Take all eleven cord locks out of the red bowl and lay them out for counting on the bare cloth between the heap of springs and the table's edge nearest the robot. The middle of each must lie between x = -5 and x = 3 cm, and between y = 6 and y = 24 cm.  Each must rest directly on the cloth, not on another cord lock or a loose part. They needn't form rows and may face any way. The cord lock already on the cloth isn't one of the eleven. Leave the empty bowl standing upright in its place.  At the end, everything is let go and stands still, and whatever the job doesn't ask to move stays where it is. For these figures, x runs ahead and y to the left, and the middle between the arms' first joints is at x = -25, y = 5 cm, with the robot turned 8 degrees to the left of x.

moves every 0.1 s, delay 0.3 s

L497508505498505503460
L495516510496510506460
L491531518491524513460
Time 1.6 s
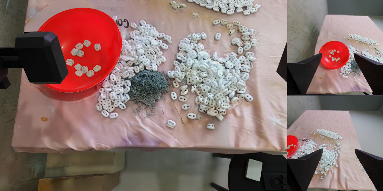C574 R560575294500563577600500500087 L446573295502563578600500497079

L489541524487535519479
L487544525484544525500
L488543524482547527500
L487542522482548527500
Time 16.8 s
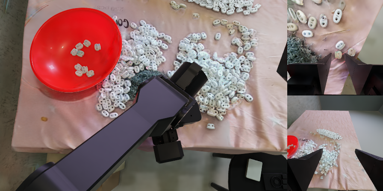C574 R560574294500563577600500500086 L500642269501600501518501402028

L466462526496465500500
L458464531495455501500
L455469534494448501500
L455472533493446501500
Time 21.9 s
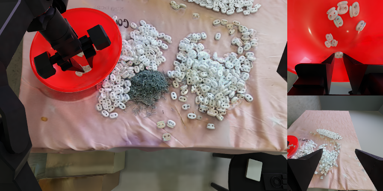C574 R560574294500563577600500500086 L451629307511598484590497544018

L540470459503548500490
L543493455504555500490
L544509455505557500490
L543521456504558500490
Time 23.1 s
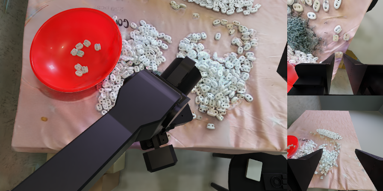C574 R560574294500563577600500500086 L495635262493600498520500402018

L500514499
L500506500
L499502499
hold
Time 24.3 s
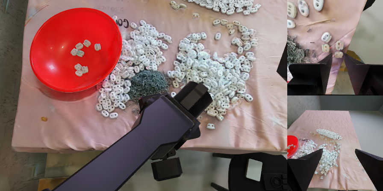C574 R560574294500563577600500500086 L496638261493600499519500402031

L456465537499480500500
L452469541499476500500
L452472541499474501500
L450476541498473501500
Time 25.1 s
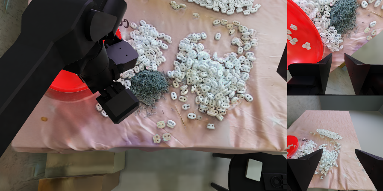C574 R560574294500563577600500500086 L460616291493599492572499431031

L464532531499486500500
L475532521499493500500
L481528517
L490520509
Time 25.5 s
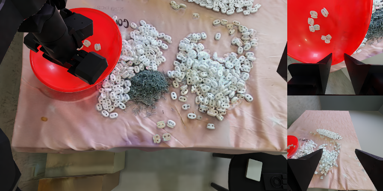C574 R560574294500563577600500500086 L444626304495599488587499451031

L496515504
L499507501
hold
hold
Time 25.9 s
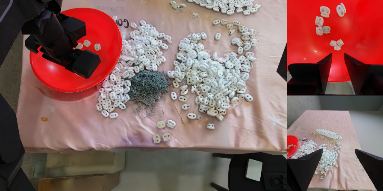C574 R560574294500563577600500500086 L440633307495599488587498451031

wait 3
L499506500
L499514500499500499500
L499516499
L500515499
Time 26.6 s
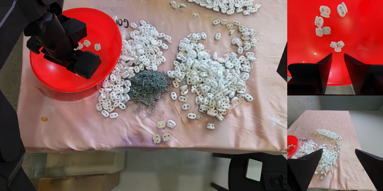C574 R560574294500563577600500500086 L440635307495599488587498451031

L500512499
L501509500
L501505500
L501502500
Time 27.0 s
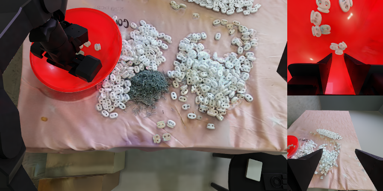C574 R560574294500563577600500500086 L439641307495599488587498452031

hold
hold
hold
hold
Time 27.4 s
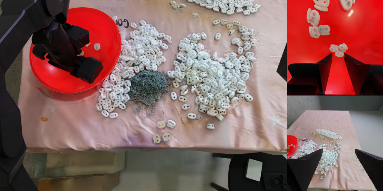C574 R560574294500563577600500500086 L439641307495599488587498451031

L500500500500500499477
L500500500500500499477
L500500499500501500489
L500500500500500500491
L500501499500500500491
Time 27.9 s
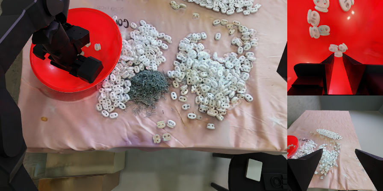C574 R560574294500563577600500500086 L440641307496599488587497452018

L500500500500500500491
L500492499
L500484500
L500481501
L500480501
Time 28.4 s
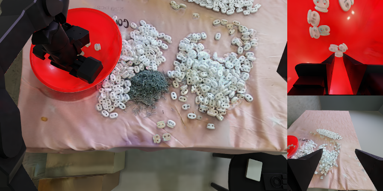C574 R560574294500563577600500500086 L440640308496599488587497451018

L500488500
L500495500
hold
hold
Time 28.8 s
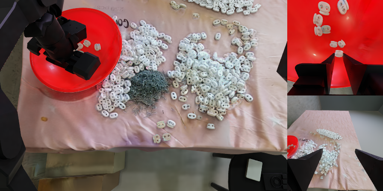C574 R560574294500563577600500500086 L440634307496599487587497451018

L503491498
L505483496
L516471489501505500490
L526463481501510499490
L538462471501517499490
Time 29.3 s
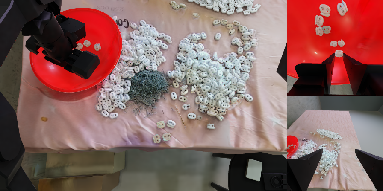C574 R560574294500563577600500500086 L441630306496599488587497450018

L544465466502522499490
L549484462502526499490
L551501461502528499490
L550518461502529500490
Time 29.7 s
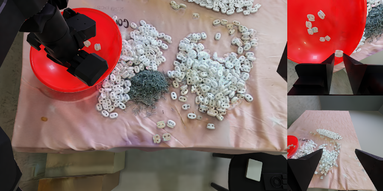C574 R560574294500563577600500500086 L457616295495599491572497430018

L550525463502528499490
L548531464502526499490
L545533466502523500490
L536533472502517500490
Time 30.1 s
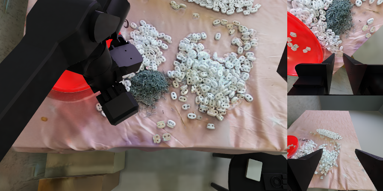C574 R560574294500563577600500500086 L477623279494600496539498408018

L529532478501511499490
L517529488501505499490
L509527493
L502519498
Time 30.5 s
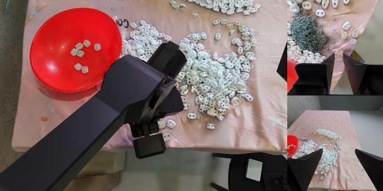C574 R560574294500563577600500500086 L491636269494600499518500402018

L501512499
L500505501
hold
hold
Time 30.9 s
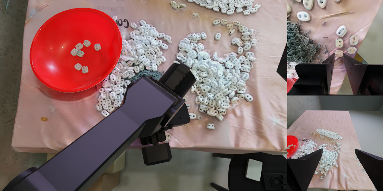C574 R560574294500563577600500500086 L492643268494600500518501402018

hold
hold
L500500500499500500514
L500499500500500500513
L500491501500500500511
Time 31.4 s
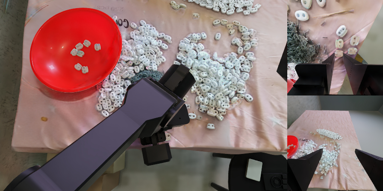C574 R560574294500563577600500500086 L492643268494600500518501402019

L500483501
L492470509501489500500
L482462515501479500500
L471460526502463499500
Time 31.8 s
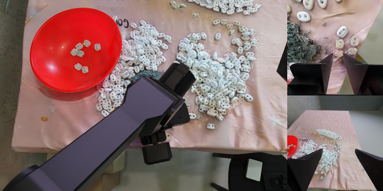C574 R560574294500563577600500500086 L492639269494600499520501402030

L464463532502453498500
L463468534503447498500
L465472532503446498500
L465478530502446498500
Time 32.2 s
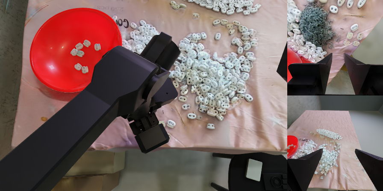C574 R560574294500563577600500500086 L479624279495600498567503426030

L464480531502446498500
L463489532502446498500
L461496534503446499500
L460512535502447499500
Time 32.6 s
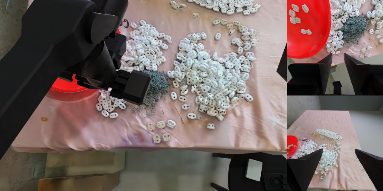C574 R560574294500563577600500500086 L467616290497600498598503483030

L459522535502449498500
L464529531502459498500
L469529529502469499500
L477526521501485500500
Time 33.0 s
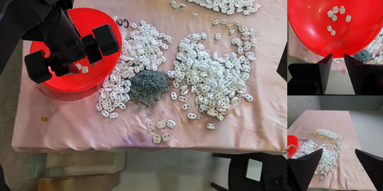C574 R560574294500563577600500500086 L451620304498600499584502554030

L482522516500495500500
L491516509
L496512504
L500506501
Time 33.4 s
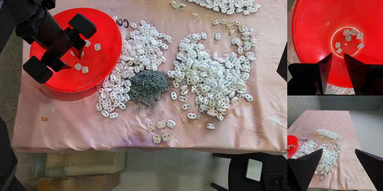C574 R560574294500563577600500500086 L440632313499600500566501575030

hold
hold
hold
hold
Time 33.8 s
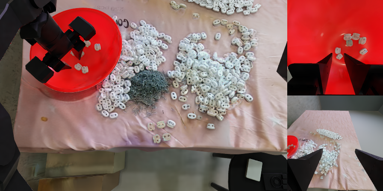C574 R560574294500563577600500500086 L440635313499600500566501575030

L500506500
L500512501
L501516500
L501516500500499500500
L500511500
L500508500
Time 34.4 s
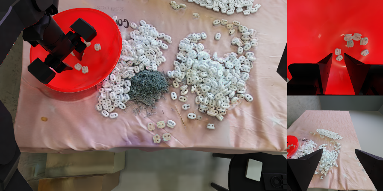C574 R560574294500563577600500500086 L440638314499600500566501575030

L500504500
L500502500
hold
hold
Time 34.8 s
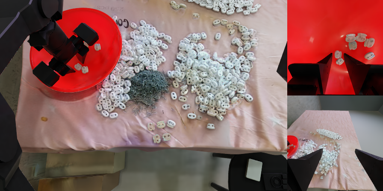C574 R560574294500563577600500500086 L440642313499600500566501575030

L500500500500500500478
L500500500500500500478
L500500500500500500491
L500500500500500500494
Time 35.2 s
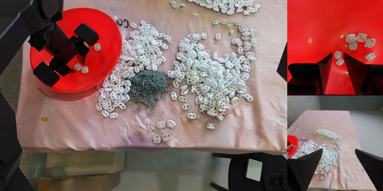C574 R560574294500563577600500500086 L440642314499600500566501575018

L500500500500500500494
L500500500500500500494
L500492500
L500485499
L500481500
L500481500
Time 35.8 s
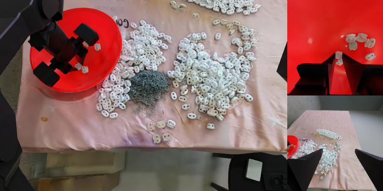C574 R560574294500563577600500500086 L440641314499600500566501575015

L500488500
L500496501
hold
hold
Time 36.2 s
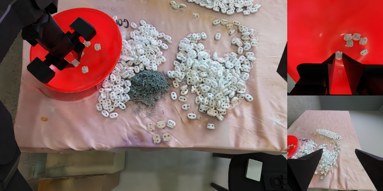C574 R560574294500563577600500500086 L440634314499600500566501575015

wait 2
L503492497
L505484494
L516474483500512500490
L525467473500523500490
L534467463500539500490
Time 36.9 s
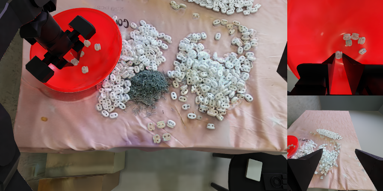C574 R560574294500563577600500500086 L441632313499600500566500575015

L537470459500549501490
L538482458500555501490
L538493459500556501490
L536506460500556501490
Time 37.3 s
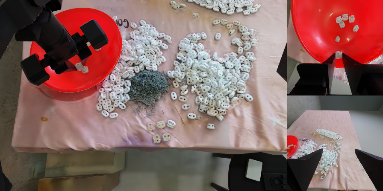C574 R560574294500563577600500500086 L455618298499600501596500527015

L535512461500556501490
L535519461500556501490
L536522461499556501490
L536526460500554501490
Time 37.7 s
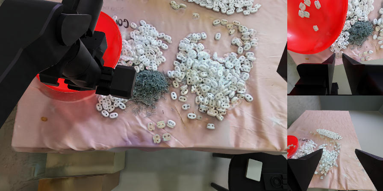C574 R560574294500563577600500500086 L469620282500600502587501451015

L537528459500551501490
L531531465500537501490
L526531471500525501490
L515529483500511500490
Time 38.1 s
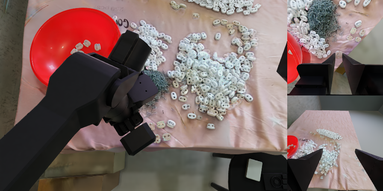C574 R560574294500563577600500500086 L482629268501600501539501408015

L507526491500503500490
L501519497
L501513499
L500506500
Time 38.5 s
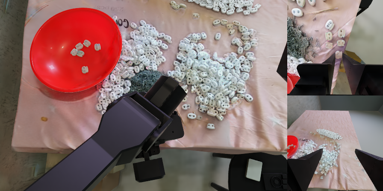C574 R560574294500563577600500500086 L489640260501600501518501402015

L499502499
hold
hold
L500500500500500500516
